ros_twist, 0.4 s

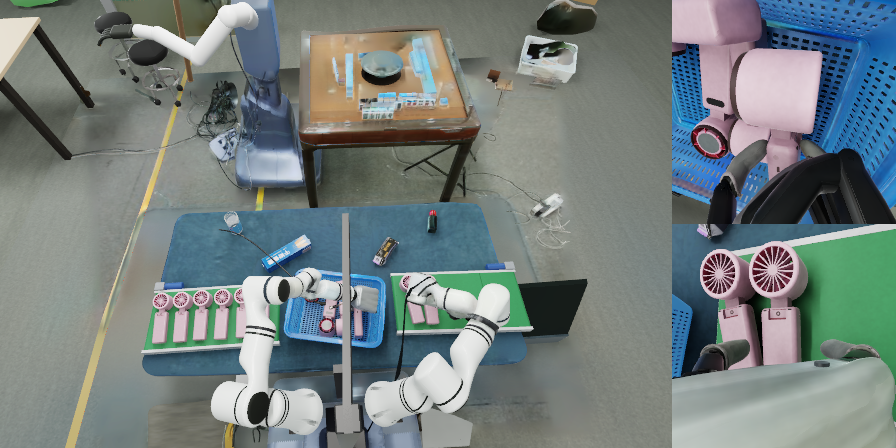R 330 -374 111, 42 30 -85, -2 -94 -34, 65, tips -1 85 133, -12 137 155, -14 79 84, -31 80 76, -48 86 70. L 338 -77 90, -19 25 -95, -6 -97 -24, 29, tips 14 92 123, 34 123 145, 27 79 92, 41 82 80, 57 89 63. Camera -125 12 1394, 54 -3 -84, -8 -100 -2

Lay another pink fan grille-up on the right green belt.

right_twist: {linear: {x: 0.000, y: 0.000, z: 0.000}, angular: {x: 0.00, y: 0.00, z: 0.00}}
right_gripper: {position: 0.071}
right_thumb: {thumb_x: 0.000, thumb_y: 0.000, thumb_z: 0.000}
right_index: {index_x: 0.000, index_y: 0.000, index_z: 0.000}
right_middle: {middle_x: 0.000, middle_y: 0.000, middle_z: 0.000}
right_ring: {ring_x: 0.000, ring_y: 0.000, ring_z: 0.000}
right_little: {little_x: 0.000, little_y: 0.000, little_z: 0.000}
left_twist: {linear: {x: 0.001, y: -0.003, z: 0.081}, angular: {x: 0.00, y: 0.00, z: 0.00}}
left_gripper: {position: 0.000}
left_thumb: {thumb_x: 0.000, thumb_y: 0.000, thumb_z: 0.000}
left_index: {index_x: 0.000, index_y: 0.000, index_z: 0.000}
left_middle: {middle_x: 0.000, middle_y: 0.000, middle_z: 0.000}
left_ring: {ring_x: 0.000, ring_y: 0.000, ring_z: 0.000}
left_little: {little_x: 0.000, little_y: 0.000, little_z: 0.000}
